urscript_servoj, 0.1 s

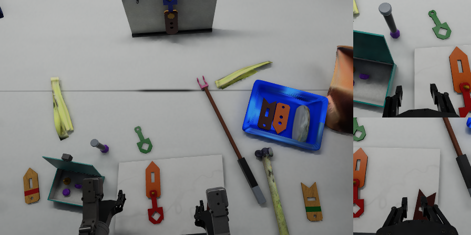R joints 91 38 -111 -120 133 1 -67, 430 -63 128, 58 10 -81, 16 -99 0, 24. L joints -67 60 86 -120 -122 14 67, 449 221 101, 58 5 -81, 9 -100 0, 51. Camera 451 8 864, 30 3 -95, 2 -100 -2
servoj([1.5887, 0.6579, -1.9317, -2.0912, 2.3183, 0.0258, -1.1617]) # right
rq_move(169) # right
servoj([-1.1632, 1.0548, 1.4958, -2.0888, -2.1259, 0.2494, 1.1765]) # left
rq_move(75) # left

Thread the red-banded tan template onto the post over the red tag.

rq_move(168) # right
servoj([-1.1947, 1.2486, 1.4691, -2.1043, -2.1495, 0.3513, 1.0703]) # left
rq_move(46) # left
